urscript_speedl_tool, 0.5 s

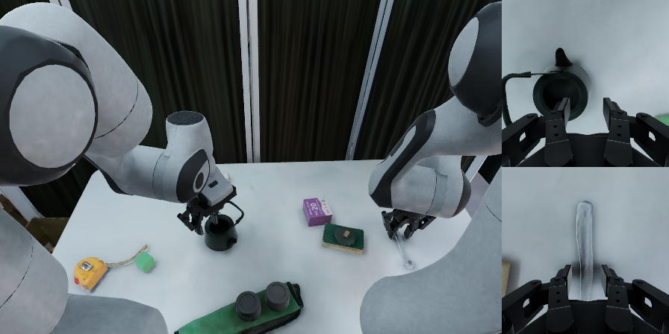R 386 756 540, 0 100 0, 100 0 3, 35. L -136 680 525, 0 100 0, -70 0 -71, 40. Camera 781, -2 68 73, 100 3 0

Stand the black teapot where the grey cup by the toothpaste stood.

speedl(in_tool([0.000, 0.000, 0.000, 0.00, 0.00, 0.00]), a=5) # right
rq_move(149) # right
speedl(in_tool([0.001, 0.000, 0.036, 0.00, 0.00, 0.01]), a=5) # left
rq_move(135) # left
